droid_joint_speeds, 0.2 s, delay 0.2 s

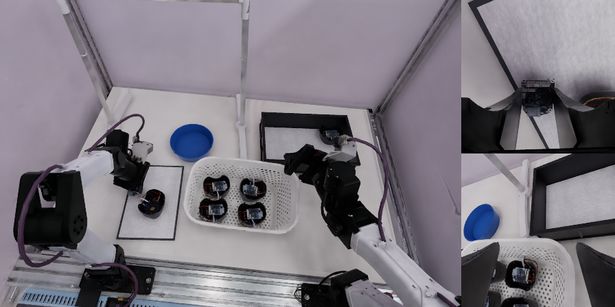R joints 23 56 31 12 10 29, 327 -180 211, 95 20 -24, 9 -90 -42, 86. L joints 7 89 47 -30 6 20, 279 333 27, 32 -8 -95, -24 -97 0, 35. Camera -128 1 874, 56 3 -83, 9 -100 3

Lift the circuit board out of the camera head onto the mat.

[0.00, 0.00, 0.00, 0.00, 0.00, 0.00, 0.00, 0.00, 0.02, 0.03, -0.04, -0.01, 0.00, 0.73]
